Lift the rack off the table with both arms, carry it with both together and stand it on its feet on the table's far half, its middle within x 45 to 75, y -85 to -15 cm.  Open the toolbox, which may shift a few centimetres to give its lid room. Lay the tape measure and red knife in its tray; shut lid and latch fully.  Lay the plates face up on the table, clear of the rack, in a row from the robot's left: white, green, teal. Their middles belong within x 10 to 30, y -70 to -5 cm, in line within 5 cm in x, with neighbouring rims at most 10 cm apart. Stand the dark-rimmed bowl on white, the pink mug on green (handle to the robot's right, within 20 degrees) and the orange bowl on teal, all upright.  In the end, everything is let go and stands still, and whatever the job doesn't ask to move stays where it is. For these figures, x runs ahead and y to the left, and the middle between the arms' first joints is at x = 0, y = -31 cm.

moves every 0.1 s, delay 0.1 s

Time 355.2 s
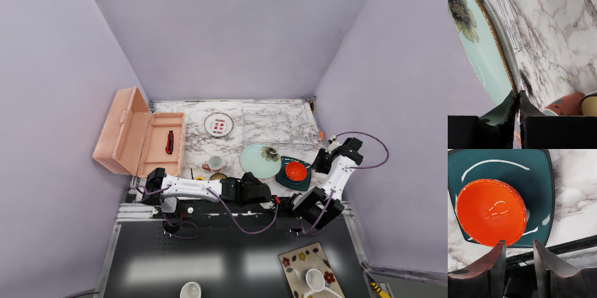C561 R608708338495591542594519471028 L536690316553564556466576445005

L485536503506492506495
L482543506507493507495
L480547508507493508495
L480546508507493507495
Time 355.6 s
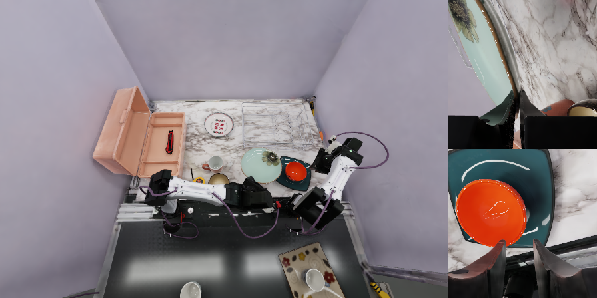C561 R608708338495591542594519471028 L537697315552564556467576445005

L482544508507493506495
L482544508507494505495
L481544509507494505495
L481545509507494505495
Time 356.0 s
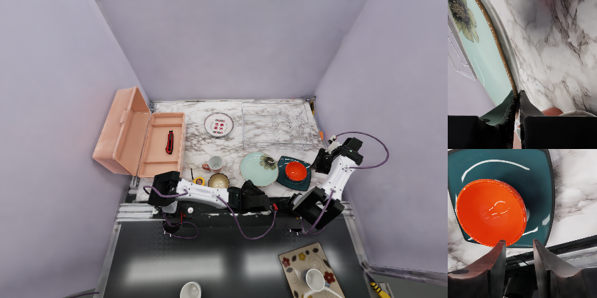C561 R608708338495591542594519471028 L537709315551564557466576444005

L480545509507494506495
L480544509507494506495
L479533509507494505495
L478526509507494505495
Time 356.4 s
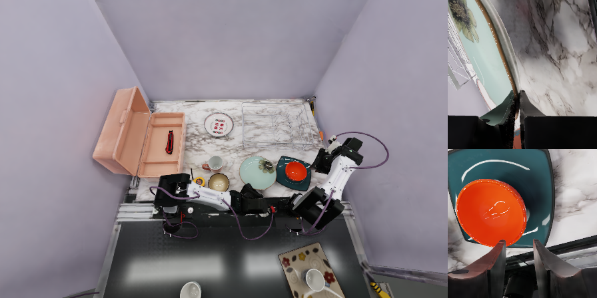C561 R608708338495591542594519471028 L537721315551565556466576444005

L478521510507494505495
L478520510507494505495
L476523510507494507495
L473525510507494509495
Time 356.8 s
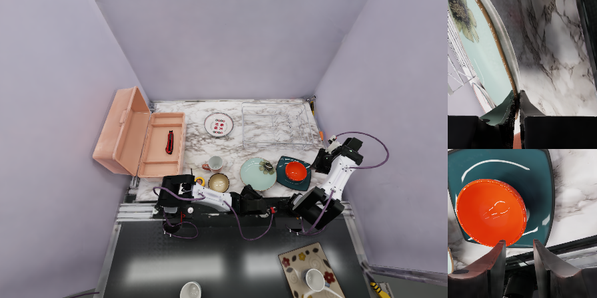C561 R608708338495591542594519471028 L539725314553563556468577444005

L473524510507494509495
L472520510507494508495
L472519510507494508495
L472518510507494508495
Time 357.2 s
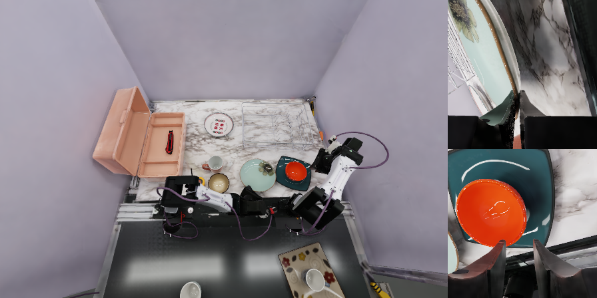C561 R608708338495591542594519471028 L539728314553563556468576444005

L473518510507494509495
L472520510507494509495
L471521510507493509495
L471519511507493509495
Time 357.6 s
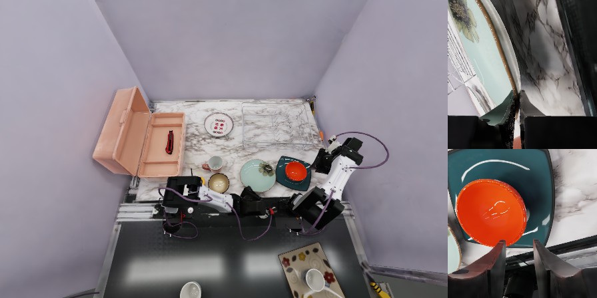C561 R608708338495591542594519471028 L539731314554563556468577444005

L470517510507494509495
L470513510507494509495
L470511510507494509495
L471510510507494509495
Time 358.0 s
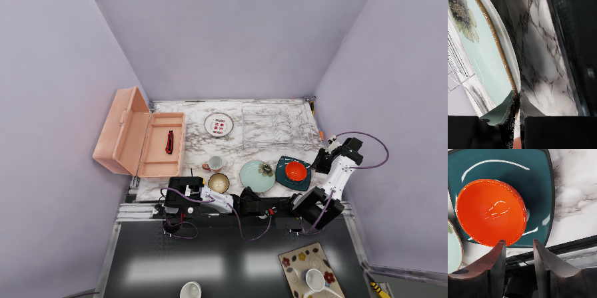C561 R608708338495591542594519471028 L539732314553563556468576444005

L471510510507494509495
L473509510507494508495
L479506508506495507495
L486504505504497505495
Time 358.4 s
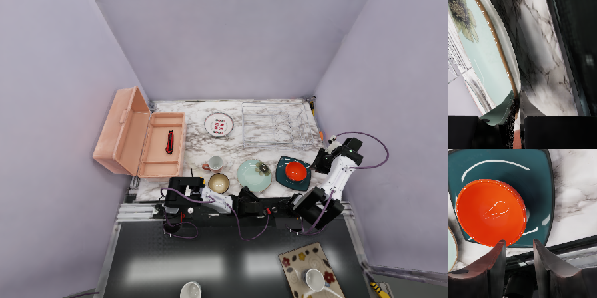C561 R608708338495591542594519471028 L535734316549563560467578446005

L491503502502498504495
L495503501501499503495
L497502500
L499502500
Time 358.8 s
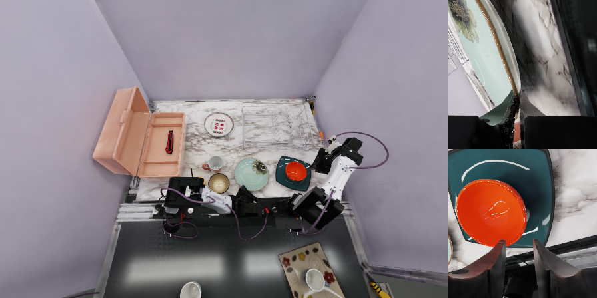C561 R608708338495591542594519471028 L532735317546562564467578447005

L500502499
L500502499
L500502499
L501502499
L501502499
L501502499
hold
L501502499
L501502499
L501502499
L501503499
L501503499499501500514
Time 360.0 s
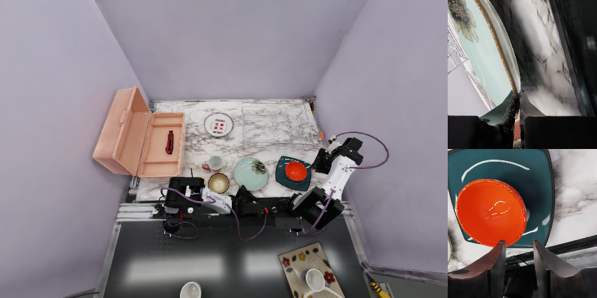C561 R608708338495591542594519471028 L532735317545562564466578448005

L501504499499501500505
L501503499499501500514
L502501499499501499506
L502499499499501499507
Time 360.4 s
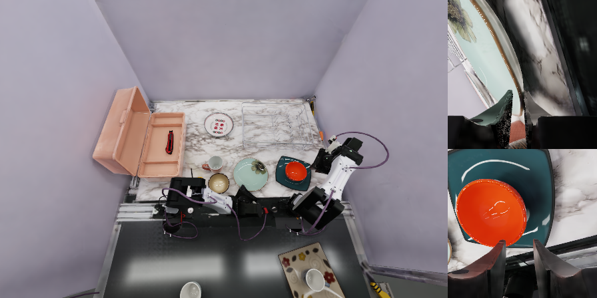C561 R608708338495591542594519471028 L531736317544563564465578448016

L502499499
L502499499
L502499499
L502499499499501499512
L502498499499501499512
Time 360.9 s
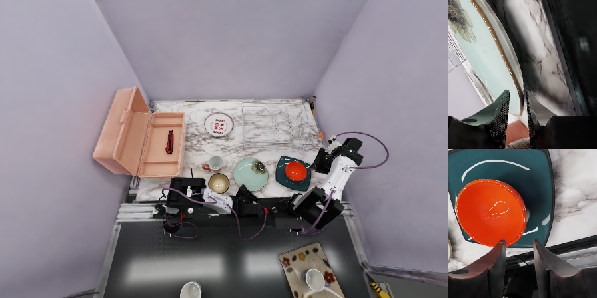C561 R608708338495591542594519471028 L531736318544563564465578448021

L502498498499501499509
L502498498
L500498495
L498498493
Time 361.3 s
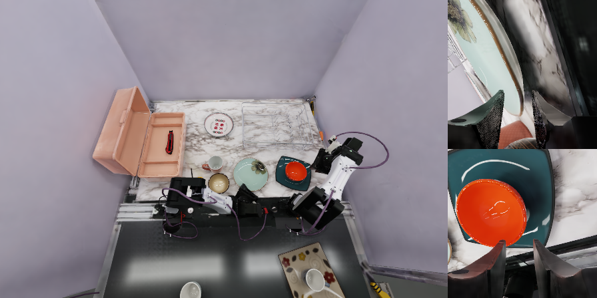C561 R608708338495591542594519471028 L531736317544563564465578448031

L495497490
L493496488
L489495488
L486495489
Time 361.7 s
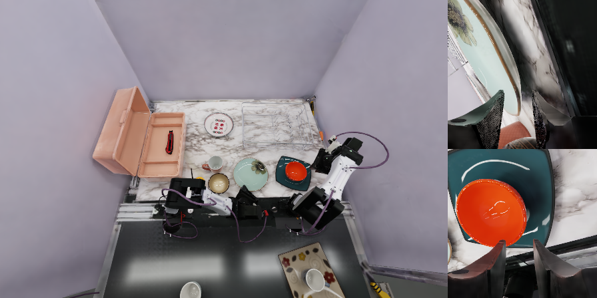C561 R608708338495591542594519471028 L532735314547563562464578448031

L483490489
L480485490500497501500
L480477491501497501500
L481471493501496501500
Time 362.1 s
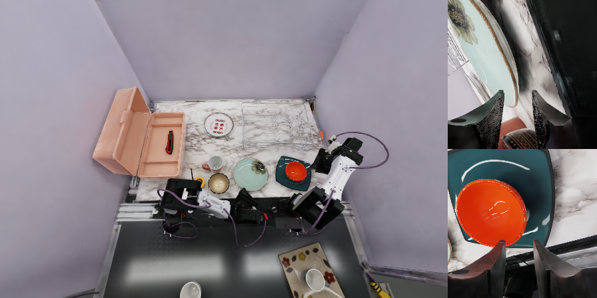C561 R608708338495591542594519471028 L530732309548563560465577447031

L484465497502496501500
L488461500502496502500
L492468502502496501500
L493478503502497501500
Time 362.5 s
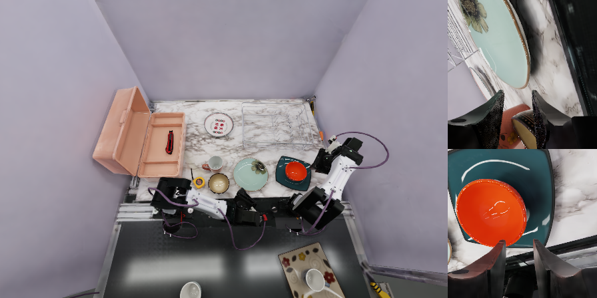C561 R608708338495591542594519471028 L529723308548564561465577447031

L491490503503497502500
L491495503503497502500
L493495503502497501500
L495494502502498500500
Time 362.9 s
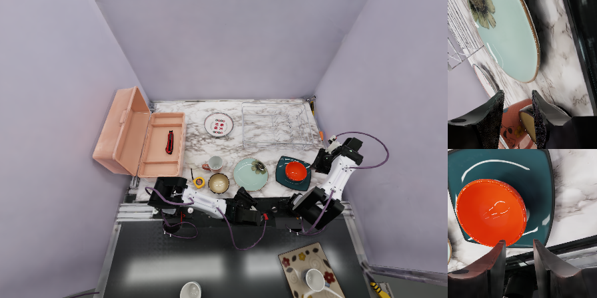C561 R608708338495591542594519471028 L528721308546564561464577447031

L496494502
L498494501
L500495500
L501497500
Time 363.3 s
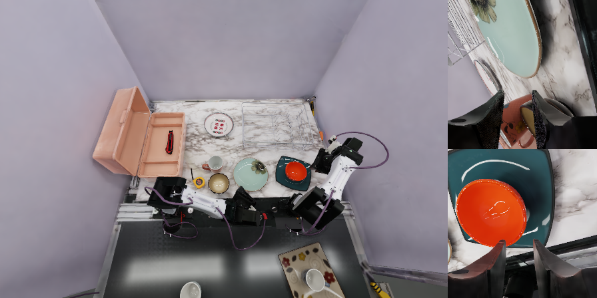C561 R608708338495591542594519471028 L526720309545563563465578448031

hold
hold
hold
L501485500
L501470500
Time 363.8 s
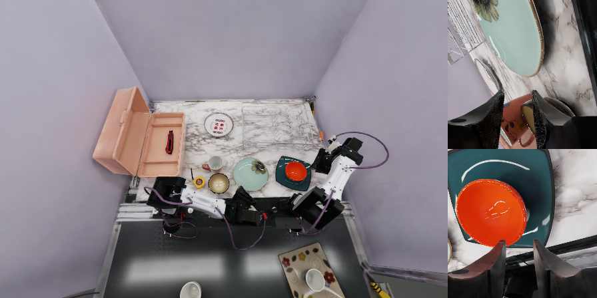C561 R608708338495591542594519471028 L526720309545563563465578448031

L499460503498496498500
L496458506497492497500
L489473511494485498500
L483488514492480499500
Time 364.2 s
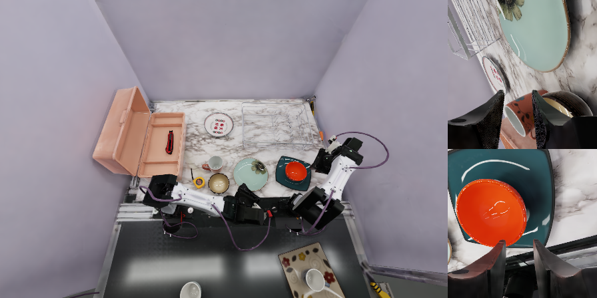C561 R608708338495591542594519471028 L529706309548561563472579445031

L479498519491475499500
L479504520490473499500
L481508518489473499500
L482512517488473499500
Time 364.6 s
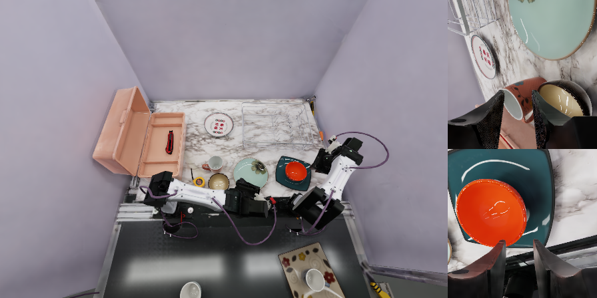C561 R608708338495591542594519471028 L527698314539563567492575435031

L482512516488474499505
L483513514487474498505
L483513513486474498500
L484514512486474498500
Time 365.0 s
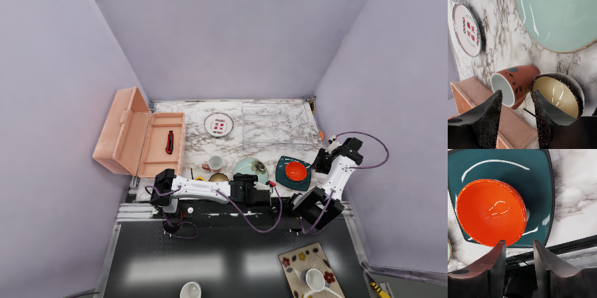C561 R608708338495591542594519471028 L524696321526566570515569429035

L484515512485474498500
L484516511485474498500
L484517510485474498500
L484517509485474497500
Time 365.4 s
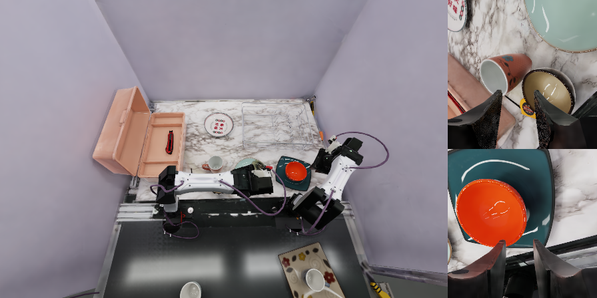C561 R608708338495591542594519471028 L521694328515572568539559429035

L485517509485474497500
L485517509484474497500
L486517509484474497505
L487518508484474497505
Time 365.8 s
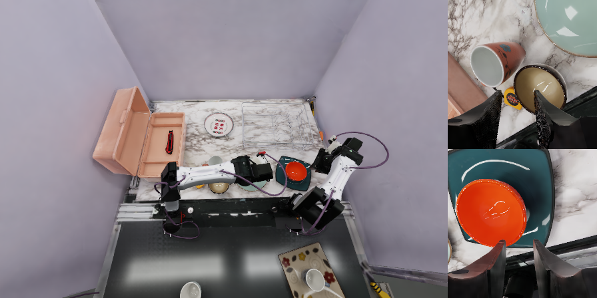C561 R608708338495591542594519471028 L517693334505577563561548436036

L487518507484474497505
L488518507483474497500
L488518507483474496500
L488518507483474496500
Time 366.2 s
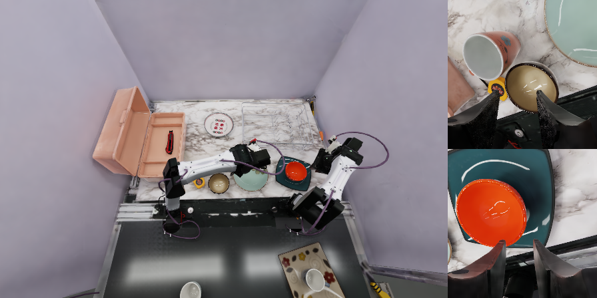C561 R608708338495591542594519471028 L513694340497583555579535450041

L488519506483475496500
L489519505483475496500
L490520505483475495500
L491519505482475495500
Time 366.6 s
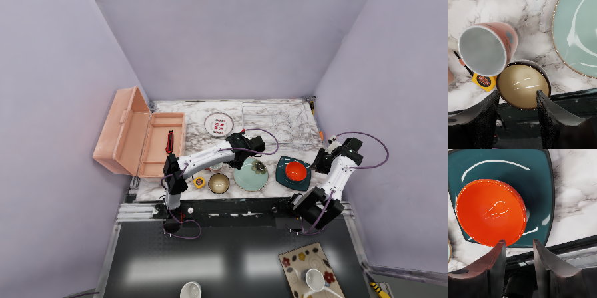C561 R608708338495591542594519471028 L508695345492589545592524469041

L491519506482475494500
L492519506482475494500
L492520505482474494500
L493520505482475494500
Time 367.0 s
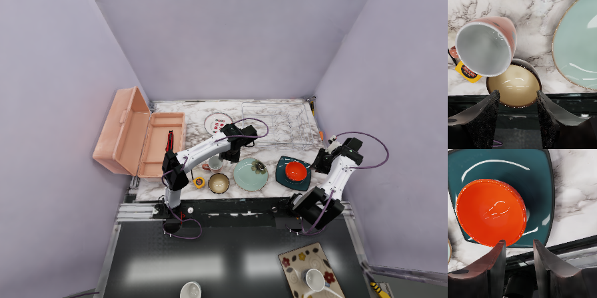C561 R608708338495591542594519471028 L503697351491594532599511494041

L494520505482475494500
L495519505483476494500
L497516501485482495500
L498516500486484496500
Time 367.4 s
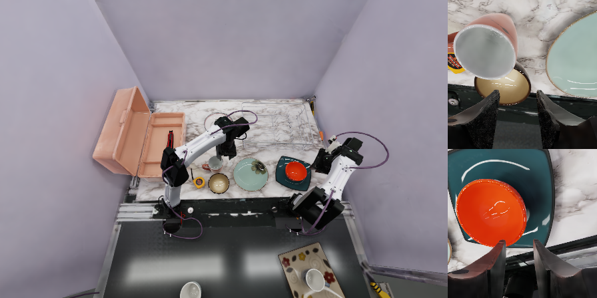C561 R608708338495591542594519471028 L500699355492597523599505514041

L499515498486486496500
L498516500486486496500
L497517500487488497500
L497517500487488498500
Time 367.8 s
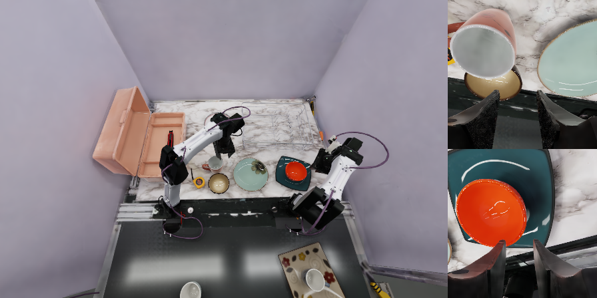C561 R608708338495591542594519471028 L498700357496599516596500527041

L497518499487487498500
L498518497487490499500
L498518496488493500500
L499518494489497501500
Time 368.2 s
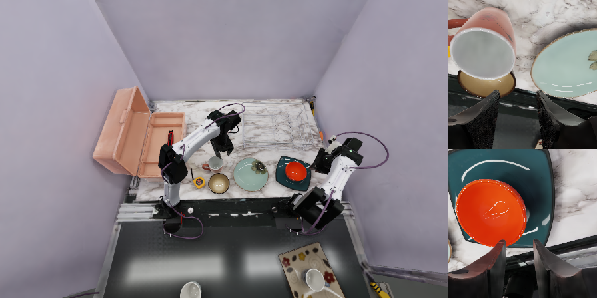C561 R608708338495591542594519471028 L497700358497599513593498537041

L499517493490498501500
L498516493491499501500
L498516494491499502500
L497516494492499502500
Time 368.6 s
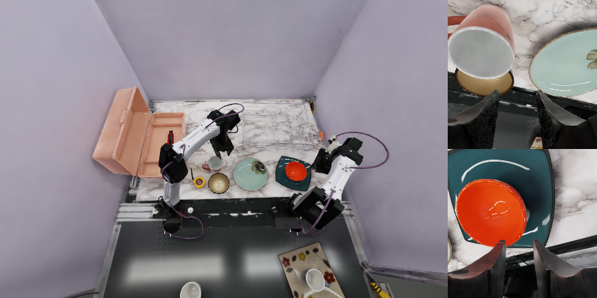C561 R608708338495591542594519471028 L497701358498599510592497539041

L497513495494500502500
L498506496496500501500
hold
L500498500
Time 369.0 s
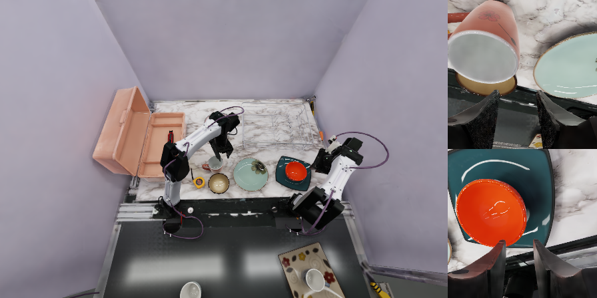C561 R608708338495591542594519471028 L496706357497600503592502540041

L500498501
L500498501
L500498501
L500498501
L500498501
L500498501
L500498501
